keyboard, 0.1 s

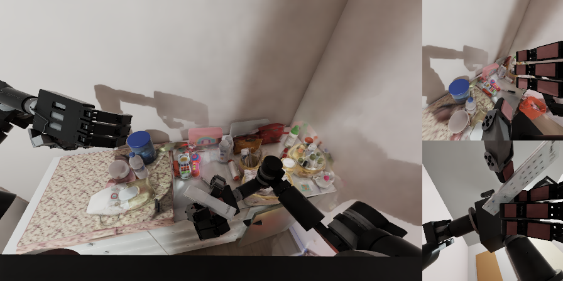R 4 484 201, -63 -77 10, -22 5 -97, 14, tips -26 91 161, -20 129 157, -38 118 106, -36 140 84. L -330 408 392, 30 88 -36, -91 16 -37, 59, tips -24 -98 157, -20 -158 170, -29 -180 146, -28 -198 118. Base. Camera 862, 1 73 68, 100 -1 0

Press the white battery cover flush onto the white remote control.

R> a3 r1 w3 k1 x1 L> x1
